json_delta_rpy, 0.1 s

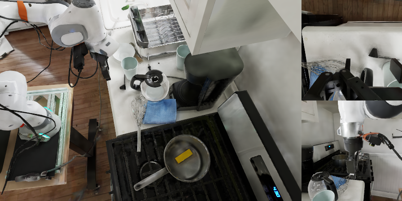R 384 120 208, 1 -10 -99, -14 98 -11, 66. Camera 536 -408 958, 4 44 -90, 99 -10 0

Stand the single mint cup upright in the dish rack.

{"arm": {"position": {"x": 4.5, "y": 9.8, "z": -1.3}, "rotation": {"roll": -0.1, "pitch": -1.4, "yaw": -0.4}, "grip": 0.61}}
